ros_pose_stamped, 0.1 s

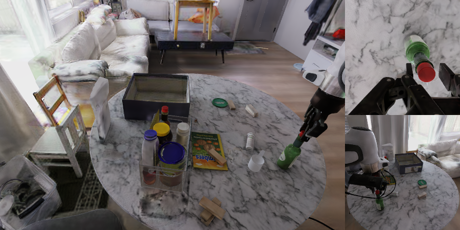R 424 -191 174, 1 0 -100, -44 90 0, 43. Camera 364 449 595, 59 -51 -63, -63 -78 5
pose: {position: {x: 0.4241, y: -0.1907, z: 0.1741}, orientation: {x: -0.226, y: 0.974, z: -0.001, w: 0.003}}
gripper: {position: 0.0432}

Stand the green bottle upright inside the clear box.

pose: {position: {x: 0.4234, y: -0.1900, z: 0.1742}, orientation: {x: -0.226, y: 0.974, z: 0.000, w: -0.003}}
gripper: {position: 0.0024}
